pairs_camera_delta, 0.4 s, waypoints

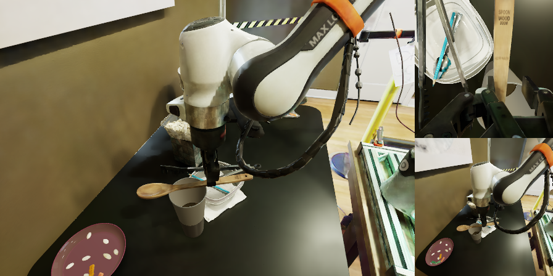R 7 97 538, 4 81 59, 15 58 -80, 39. Camera 604, -5 -81 -59

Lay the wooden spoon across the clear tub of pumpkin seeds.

position x=+8 y=+29 z=+28 rotation rx=+0.1 ry=+0.6 rz=+0.4 grip=-1
